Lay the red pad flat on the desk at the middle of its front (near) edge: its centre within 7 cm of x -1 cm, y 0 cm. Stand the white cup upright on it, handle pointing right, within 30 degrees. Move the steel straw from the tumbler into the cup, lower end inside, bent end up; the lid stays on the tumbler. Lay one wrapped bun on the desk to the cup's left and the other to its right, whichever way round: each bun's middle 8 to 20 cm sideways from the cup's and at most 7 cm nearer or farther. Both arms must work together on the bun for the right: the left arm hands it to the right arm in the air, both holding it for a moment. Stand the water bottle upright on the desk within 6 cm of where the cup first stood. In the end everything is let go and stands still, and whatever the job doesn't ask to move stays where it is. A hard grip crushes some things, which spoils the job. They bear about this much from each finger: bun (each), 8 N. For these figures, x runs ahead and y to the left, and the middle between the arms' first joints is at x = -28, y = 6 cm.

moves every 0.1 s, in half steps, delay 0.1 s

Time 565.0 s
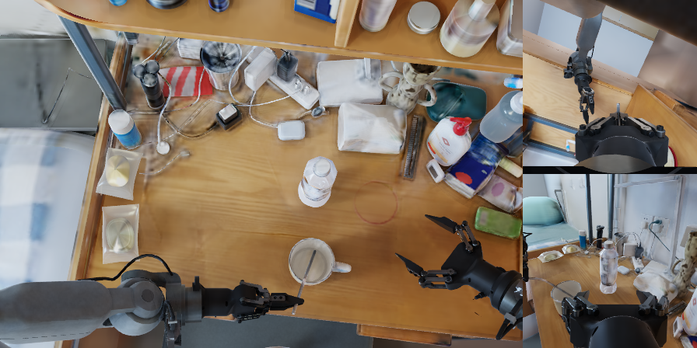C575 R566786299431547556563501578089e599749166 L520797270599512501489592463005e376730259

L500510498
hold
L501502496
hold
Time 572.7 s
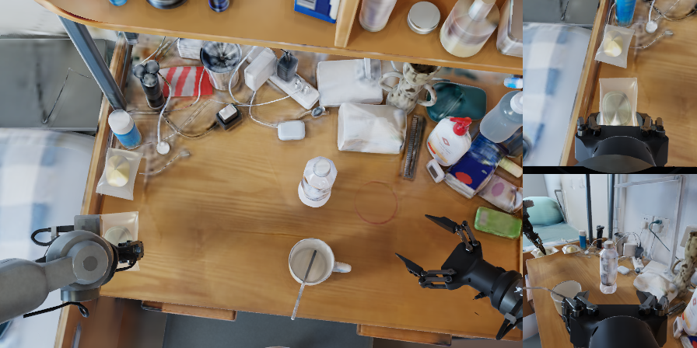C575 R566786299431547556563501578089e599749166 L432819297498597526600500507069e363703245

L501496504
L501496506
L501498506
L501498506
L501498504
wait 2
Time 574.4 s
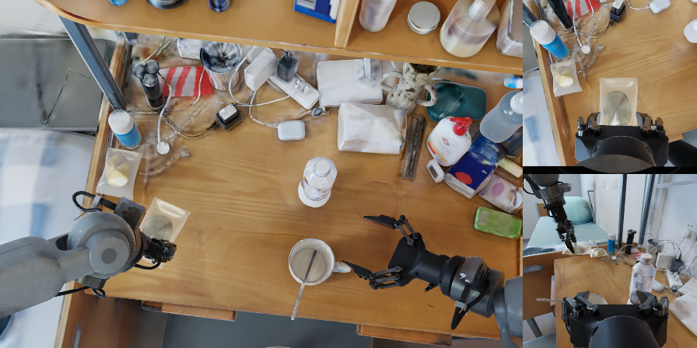C575 R538787297420547537543501590089e605752176 L453804300512596524589500455069e366705254

R411496496502478500500 L573470503500566502500e559360646
R421494496502482502500 L568472507503576506500e575352645
R456496500502490502500 L556480511503578508500e588356632
R482496500 L546486514503570508500e590386603
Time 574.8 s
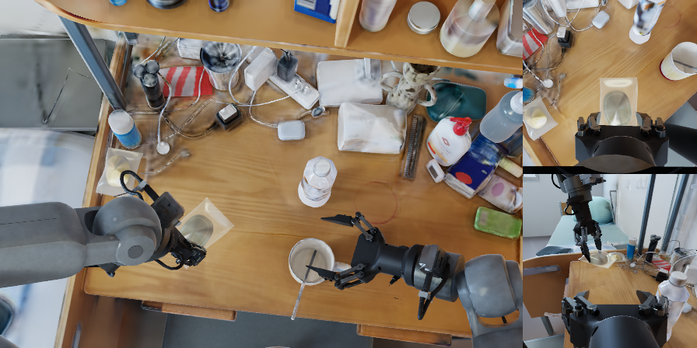C575 R522787296416547526530500595089e607755185 L470799300523596516562498422069e376689275

L552494511503560504500
L561496506502558502500
Re486512500 L563498504500558502500
Re484512500 L565496506500558500500e601442559
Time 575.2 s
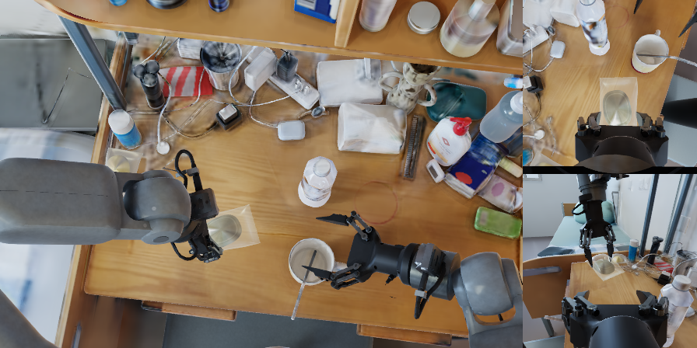C575 R521786296415546526529500596089e607756186 L482797301526596505520500402069e393674293

R498496502 L566494508502558498500e610436552
L558496509502558502500
L545498506500544502500
L537498507500532500500
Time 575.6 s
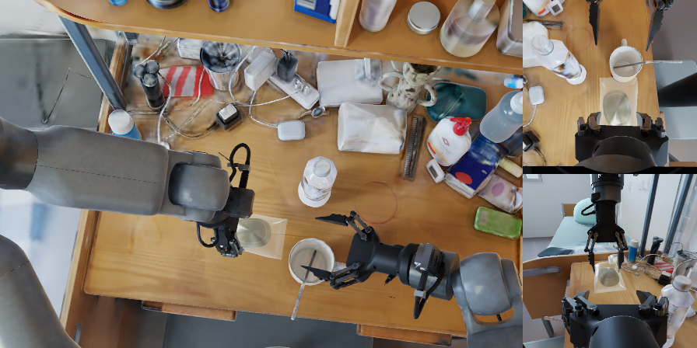C575 R521786296415546526529500596089e605757186 L496796301525597493476500403069e414663303

L521498505502516498500e543474508
L508500503e526480501
L496502499
L497502494
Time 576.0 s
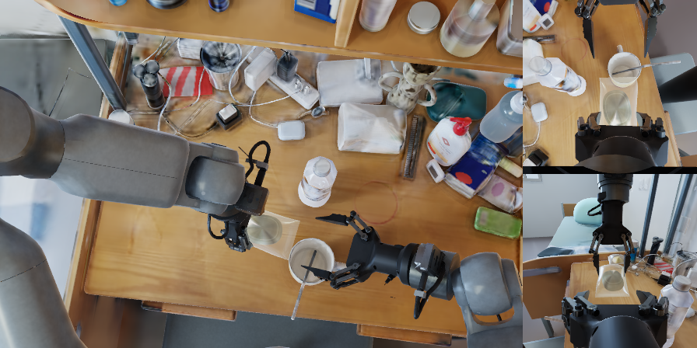C575 R521786296415546526529500596089e605757186 L499796303526596493469501405069e420660304

L499500494
L499502494
L499502494
hold
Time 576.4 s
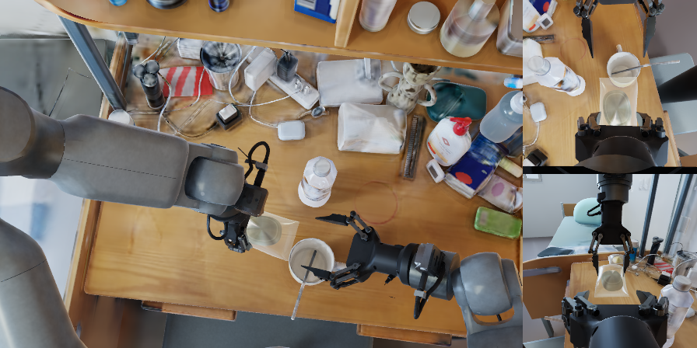C575 R521786296415546526529500596089e605757186 L499796302526596493469501405069e421660304

hold
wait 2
R475514507
R449526515
R426534518
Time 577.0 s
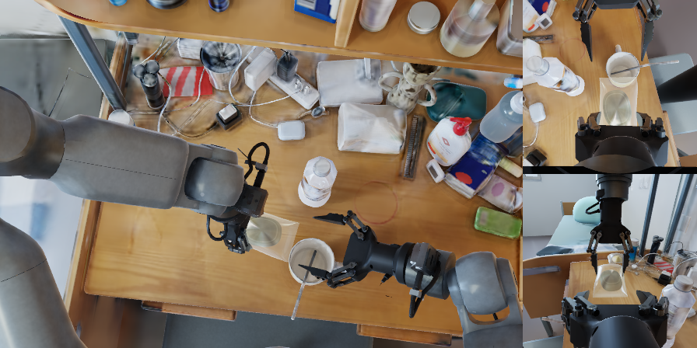C575 R518788297416547526530500596089e603759187 L499796302526596492469501405069e421660304

R420536521e431554527
R431528515498498502495e424552518
R444514515499500504495
R471506512500500502495
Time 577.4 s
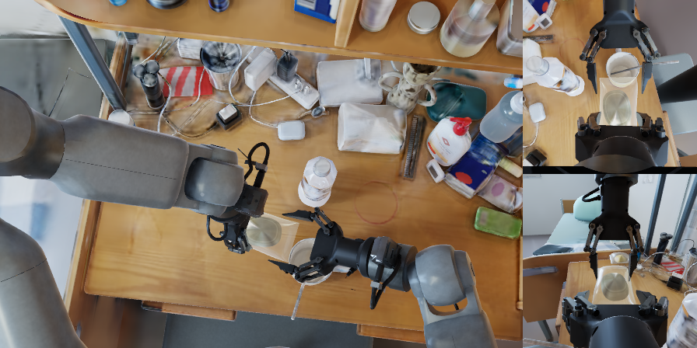C575 R505795300416547525529500596087e593767191 L499796302526596492469501405069e421660304

R488502504500500502495e480510501
R500500502500500500495e486506498
R500498502500502500495
R500500502500502500495
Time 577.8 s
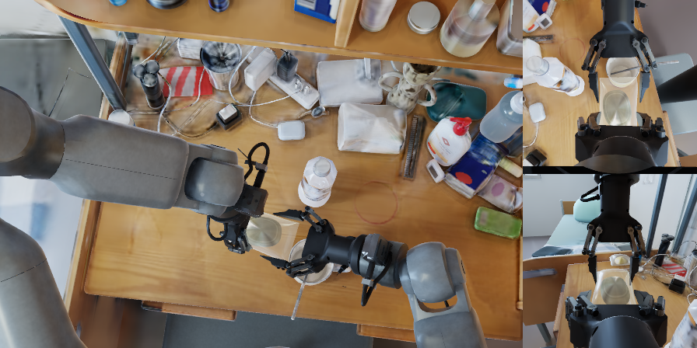C575 R503796300415547525529501596081e589769192 L499796302526596492469501405069e421660304

R498500500500500500495
R500500500500500500495
R500500500500500500495
R500500500500500500495
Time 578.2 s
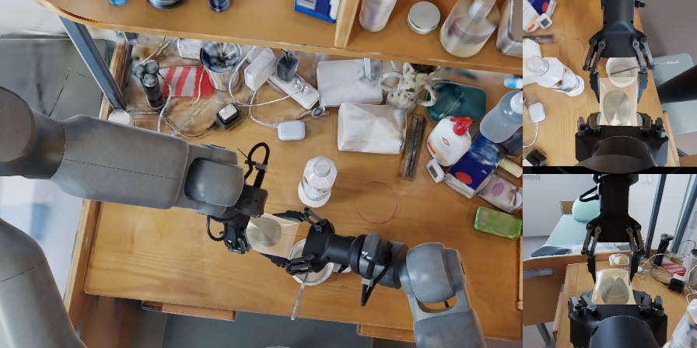C575 R503795301415547526529501596075e589769191 L499796302526596492469501405069e421660304

R500500500500500500495
hold
hold
hold
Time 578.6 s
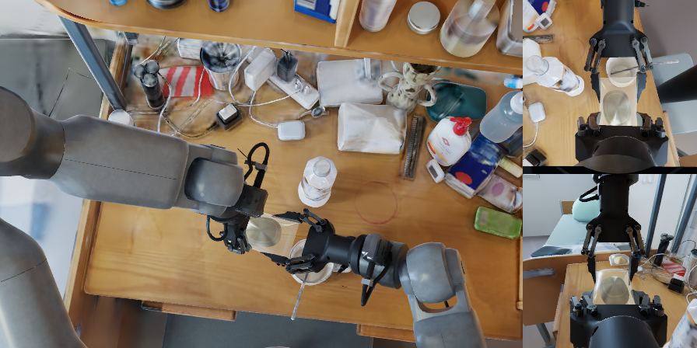C575 R503795301415547526529501596071e589769191 L498796302526596492469501405069e421660304

hold
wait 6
L500500502500500500512
L500500502500500500512
L500500502500500500509
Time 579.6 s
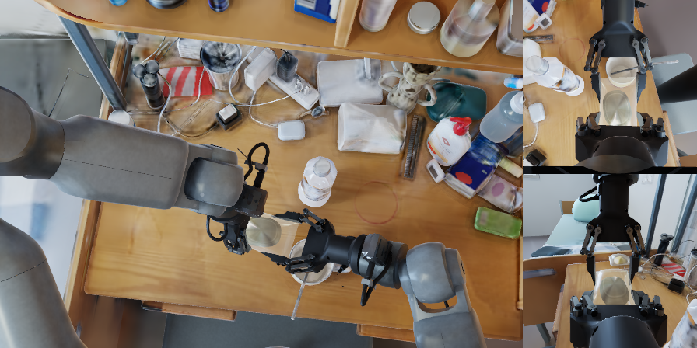C575 R503795301415547526529501596071e589769191 L499796302526596492469501405075e421660304

hold
hold
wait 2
R535500491 L490470503
R568500483 L482442504
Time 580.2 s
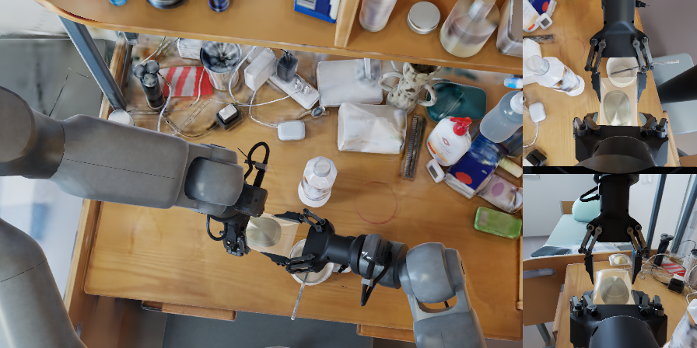C575 R503795300415546526529501596071e590768190 L498795302526596492469500405080e420659303

R616510477500510498500 L460450517502480502500
R640514472500518498500e531448415 L439474524503460504500e450466458
R653518466497526496500 L420498524503448504500e444480459
R651518466497528496500 L413506529504446503500
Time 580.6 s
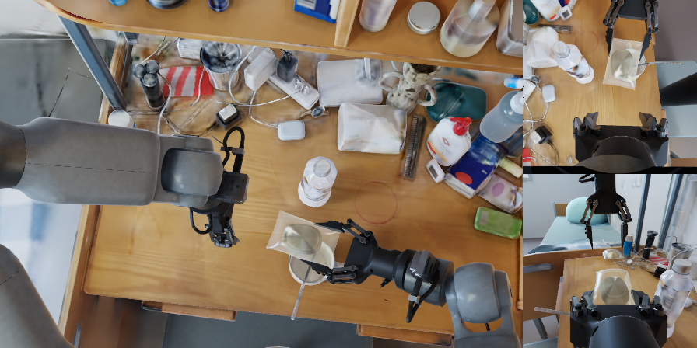C575 R525795296417545533537500593071e594761179 L490787307526596499488502401080e411653297

R647528465498530498500 L408514524503444504500
R645538465496532499500e498444424 L413512526503442504500e447502463
R620574462496530501500e488458441 L414512523501442504500e459496465
R601604459496524499500 L415510527503444504500
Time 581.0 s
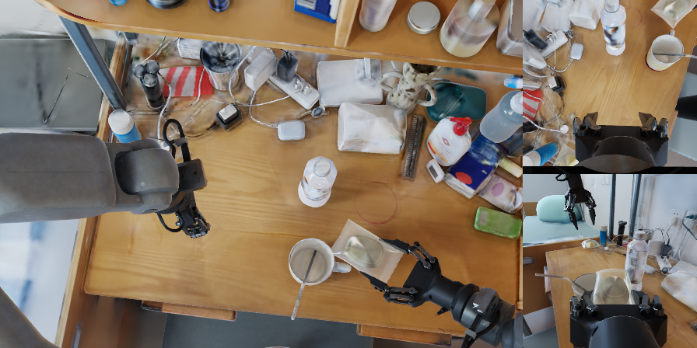C575 R553800291426545549555499584071e593752163 L473789313522597511529505404080e398654289

R571616460494522501500 L417514527503444504500
R552612469496520501500 L417516525503444504500e472500473
R526582481498512502500 L417522527503444504500e486496484
R511556491498506502500 L414526533504442503500
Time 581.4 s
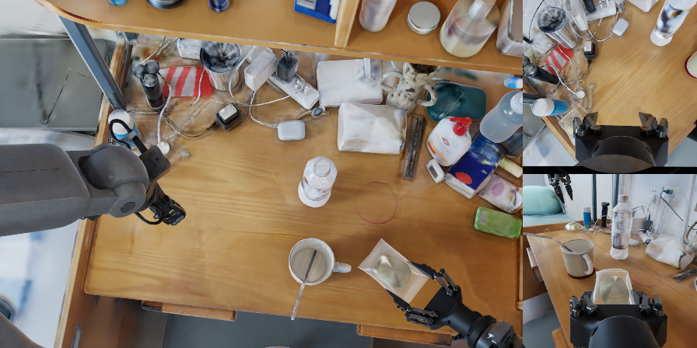C575 R567821284433547558565500576071e588751159 L457792319514597521565507424080e391656283

R504536501 L412540536503444504500
R502536502 L410552536503446504500e484534502
R500522502500500500515 L410562540503448504500
R501508504500500500515 L414566537503448504500
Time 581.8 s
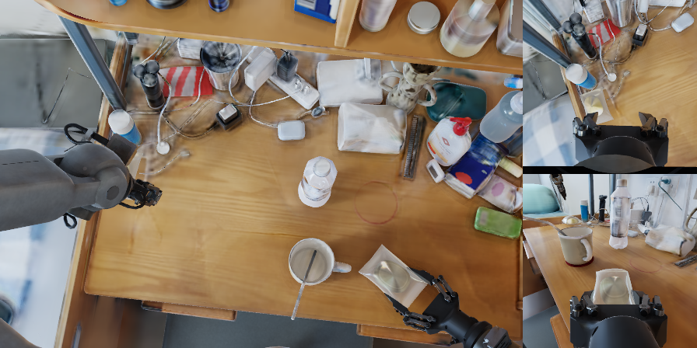C575 R568829283434546559567501575072e587753160 L440800327502596528589511455080e388660282

R501500504500500500511 L431552529502460502500
L452538520502470502500
L475518511500484502500
L492506503e494512497
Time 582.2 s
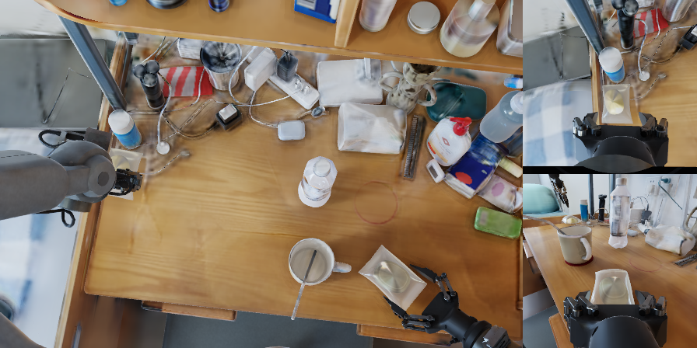C575 R568829283434546559567501575085e587753161 L428810332493596529597513481080e386667284

Le493506495
L497502496
L497502496
L497502496
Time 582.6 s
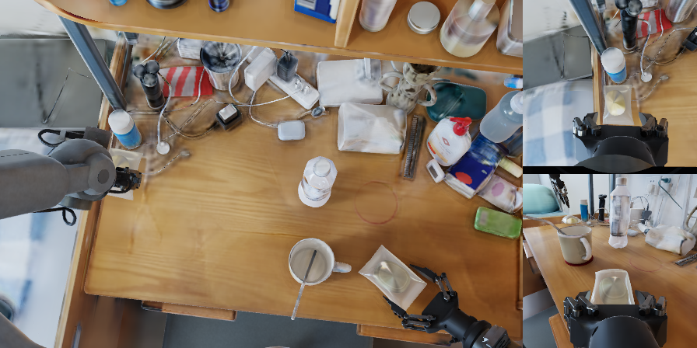C575 R568829283434546559567501575085e587753161 L428810333493596529597513481080e386669284

L497502496
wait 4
R509476491 L499528506
R518452482 L500558512500496500500
R527430476 L500568518
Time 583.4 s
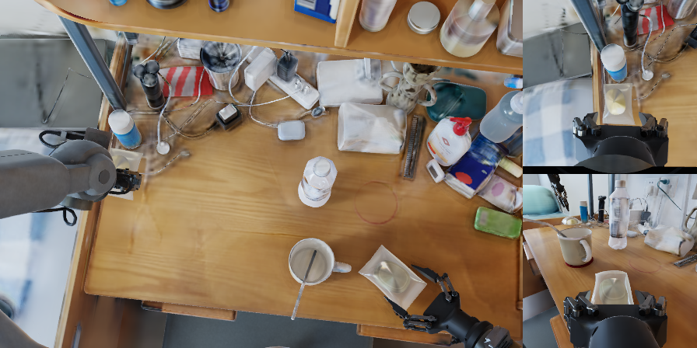C575 R569827282434546559567501574085e587752160 L428814333493596528597513481080e387671286

R529422474 L503566520e516552530
R526404486 L501554520e511548521
R522392497 L502546516
R515406504 L504528516
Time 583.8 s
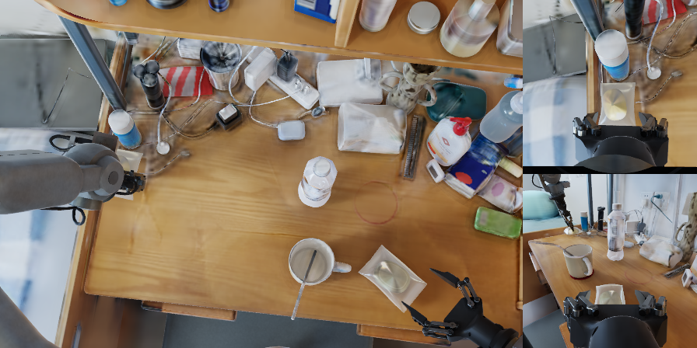C575 R574810280434546559567502574085e590744154 L427826335492596527598513483080e390680292

R508428503e524462485 L504516512
R504464501e519472491 L509504509501500492500
R502490498 L517500506500500484500
L515500504498498482500
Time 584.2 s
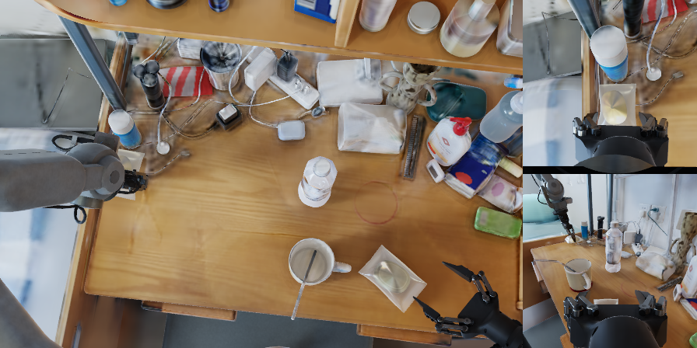C575 R576798280434546559567501574085e594739152 L429830336496596527598509482080e391682293

L513498506498500484500
L509496507501500492495
L503496506502500498495
L504498503502500498495
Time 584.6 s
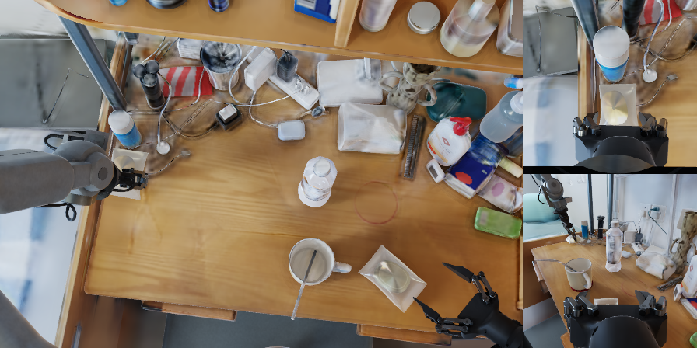C575 R576798280434546559567501575085e594739152 L430830337504597526599501483077e388683290

L504498503502500498495
L504498503500500498495
L504498503500500500495
L504498503500500500495
